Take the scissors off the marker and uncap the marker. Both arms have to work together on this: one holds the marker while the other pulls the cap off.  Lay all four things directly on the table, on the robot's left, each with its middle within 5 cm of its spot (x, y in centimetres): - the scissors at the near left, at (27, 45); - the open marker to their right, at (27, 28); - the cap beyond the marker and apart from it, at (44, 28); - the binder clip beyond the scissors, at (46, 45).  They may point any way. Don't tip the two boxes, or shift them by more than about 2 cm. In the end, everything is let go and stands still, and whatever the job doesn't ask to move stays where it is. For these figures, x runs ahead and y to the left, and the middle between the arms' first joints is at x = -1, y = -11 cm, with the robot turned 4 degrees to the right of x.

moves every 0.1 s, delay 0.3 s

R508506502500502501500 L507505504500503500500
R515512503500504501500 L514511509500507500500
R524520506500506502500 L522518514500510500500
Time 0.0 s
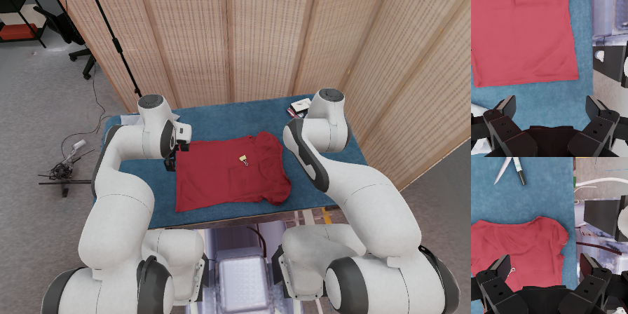C559 R563713376497600500504500400085e568629259 L440713372499600501501501400085e443629254

R526523507500506502500 L525521516500510500500
R528523507500506502500 L525520516500511499500
R528522507500506501500 L525520516500511499500
R527522507501506501500 L525519517499511499500
R526522507501506502500 L525519517500511500500
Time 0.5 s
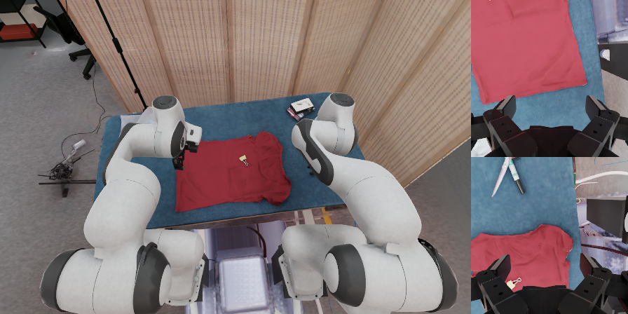C559 R572721379494600500495500400085e568627263 L449720378499600501486501401085e442626261

R527523506500507502500 L526519517500511500500
R527522507500507502500 L525520517500511500500
R526522508500506502500 L525520517499511500500
R526522508501506502500 L525519518500511499500
R527522507501506502500 L525519516500511499500
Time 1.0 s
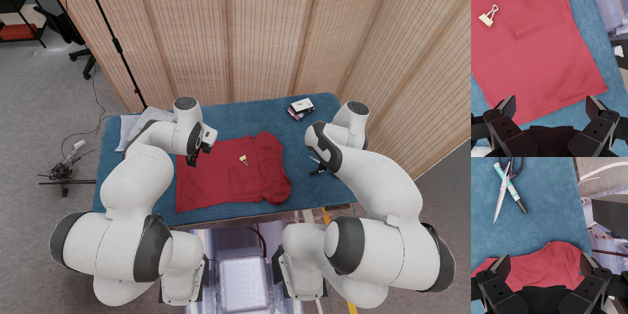C559 R586733382491600501482500402085e569624273 L461731386499600501466501406085e442622276

R527521507501506502500 L525519516500511500500
R527521507500507502500 L526520516499511500500
R527521508501507502500 L525520518500512500500
R526522508501506502500 L524520517500512500500
R527523508501506502500 L524519517500511500500
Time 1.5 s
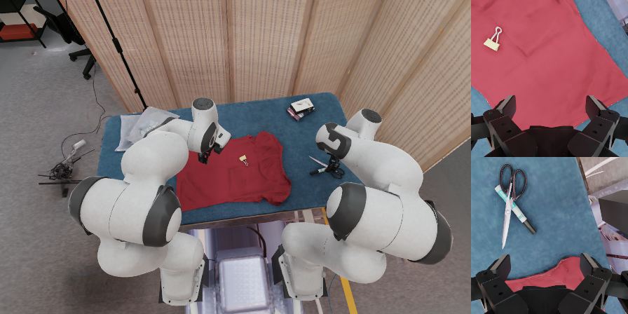C559 R600744386488599503470500405085e572622288 L474741394500600500447500415085e445622293

R526522507501505502500 L525519517499511500500
R526521508501505502500 L525520517500511500500
R522519506501504501500 L523520516500509500500
R521517507500503501500 L523520515500508500500
R517516506 L520518514500507500500
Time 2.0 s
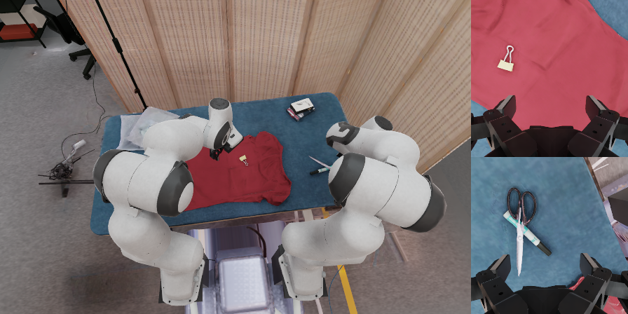C559 R613755390486599506459500409085e576623304 L486751403500600500430500428085e450625310

R517515505500501501500 L518517514500505500500
R515513504 L516515511500504500500
R514512504 L516514511500503500500
R512511504501501500500 L514513510
R511511504 L512512509500501501500
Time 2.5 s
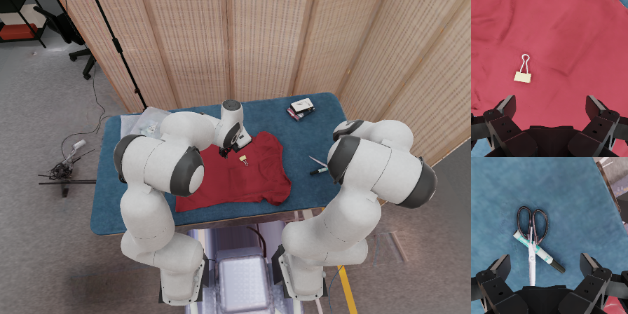C559 R623764392484599507455499411085e578626317 L496760410500600500422500437085e454630323

R510510502 L510510507
R508508503 L509509506500501500500
R505505503 L505506504
R504504502 L504505504
R504504502 L505505504
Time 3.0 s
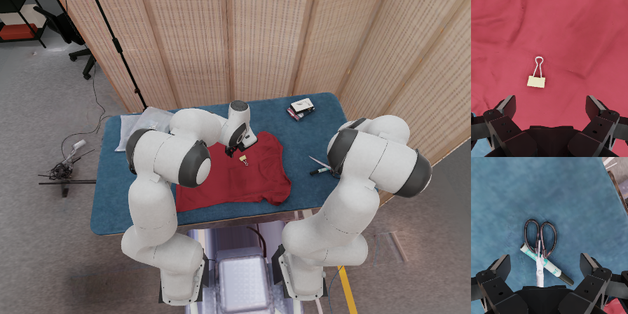C559 R629769394485598508454500411085e580629324 L503766414500600500420500440085e457634330

R505505502 L506506504
R503504502 L504505503
R501502502 L503504503
L503504503
L504505504
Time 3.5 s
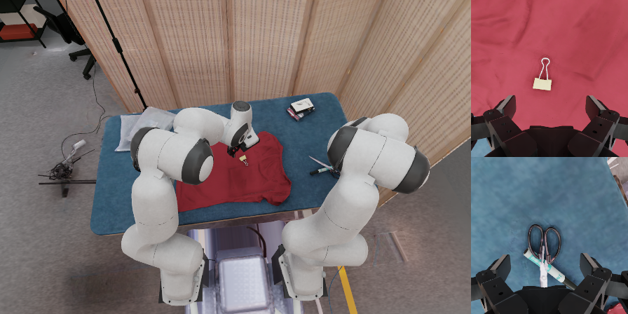C559 R631771394485598508454500411085e581630326 L505769416500600499420500440085e458637333

L503504503
L501501502
hold
hold
hold
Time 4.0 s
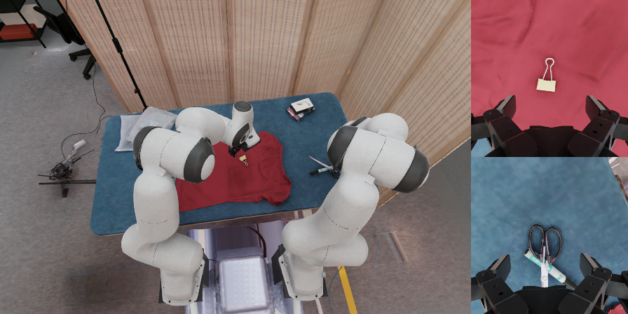C559 R631771395484598508454500411085e582630327 L506770417501600499420500440085e459638335

hold
R499508500 L501507501500504500469
R498516501 L503514503500508500469
R497522502500501500500 L504519505500509500473
R497521503 L504518505500508500482
R497517503500501500500 L502514503500505500491
R498516501 L502513502500503499500
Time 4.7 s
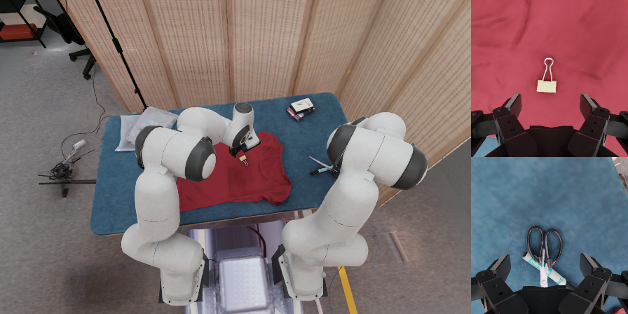C559 R630775395484598508454500411085e582632330 L507774417500600499416500446067e460639336

R499515501500501500500 L501513501
R499513502 L501512501
R500507502 L500507501
R499506502 L501506501
R499506501 L500506501
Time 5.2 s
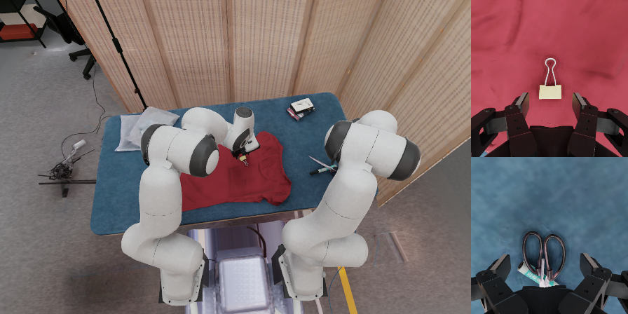C559 R629784395484598508452499412085e584636336 L507781418500600499412500452053e461644341

R499507500 L500507501
R500507500500501500500 L500507501
R499506501 L501506501
R499505501 L501505501
R500504501 L501504501
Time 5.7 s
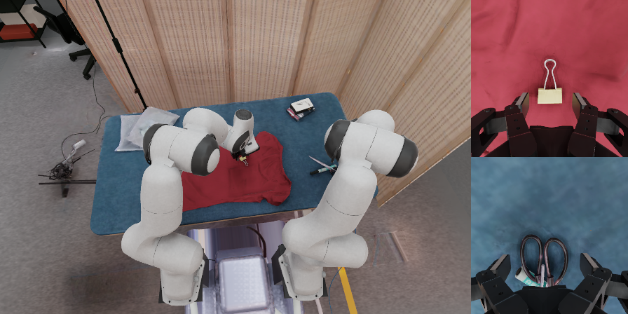C559 R628788396484598508452499412085e585638339 L507784418500600499412500452053e462645343

R500503501 L500503501
R500502500500500500460 L500503501500500500460
R500501500500500499460 L500502501500500500460
R500499501500500499460 L501501501501500500460
R500499500500500500460 L501500501501500500460
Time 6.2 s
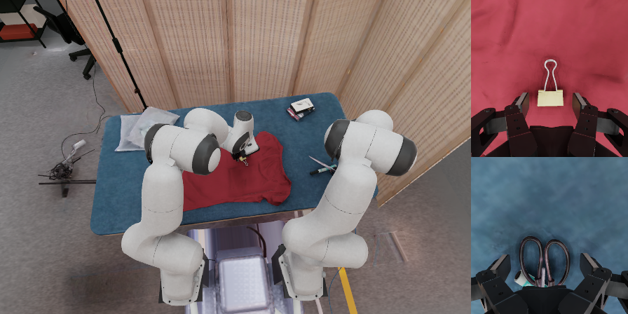C559 R628790396484598508451499413084e585640341 L507786418500600499412500452051e462646344

R499499499500500500460 L500500500500500500468
R500501500500500500460 L499501499500500500470
R500501500500500500460 L499501499500500500470
R500501500500500500460 L500500499500500500470
R500501500500500500460
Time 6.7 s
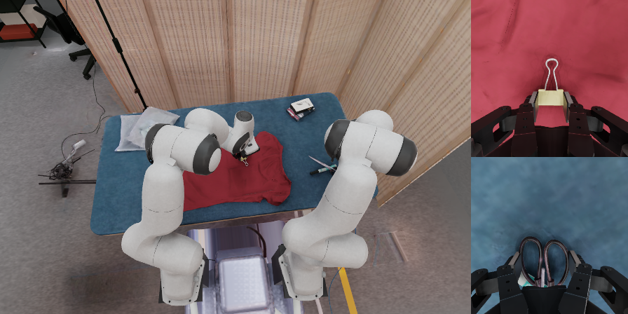C559 R628790396484598508451500413055e585639340 L508787419500600500412500452029e462647344

hold
R500491500 L500490499
R500482500 L500480500
R498464500 L499464500
R496453498 L497456500
R488452497 L488457498
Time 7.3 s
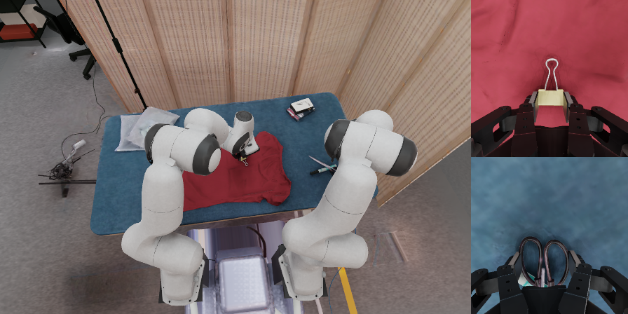C559 R628789396485598509451500413055e585638339 L507785418500600500412500452029e462645343

R480457497499499500490 L481462497499499500490
R472470498499498500490 L473476496
R469479498499498500490 L470484497500498499490
R468489497499498500490 L468494496
R466493497500497500490 L467497497500498499490
